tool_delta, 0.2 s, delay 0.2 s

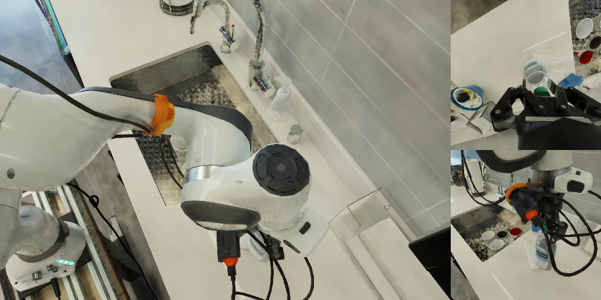R 95 690 165, 8 100 1, -8 0 100, 61. Camera 895, 0 88 47, 100 0 0

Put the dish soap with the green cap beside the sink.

R559521496500499500461
